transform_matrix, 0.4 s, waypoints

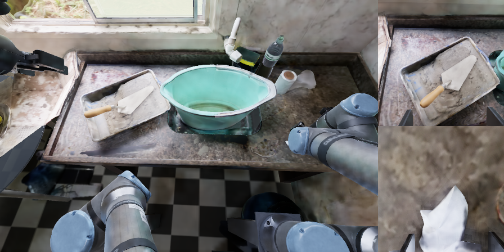R 353 -456 6, 0 0 -100, -67 -74 1, 87. L 376 373 403, 47 -2 -88, 2 -100 3, 87. Camera 68 -2 743, 43 4 -90, 4 -100 -3
right matrix: 0.742 -0.670 -0.003 0.353 -0.670 -0.742 -0.004 -0.456 0.000 0.005 -1.000 0.006; gripper: 0.087
left matrix: 0.883 0.023 0.469 0.376 0.036 -0.999 -0.020 0.373 0.468 0.034 -0.883 0.403; gripper: 0.087

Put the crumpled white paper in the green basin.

right matrix: 0.742 -0.670 -0.003 0.353 -0.670 -0.742 -0.004 -0.456 0.000 0.005 -1.000 0.005; gripper: 0.048
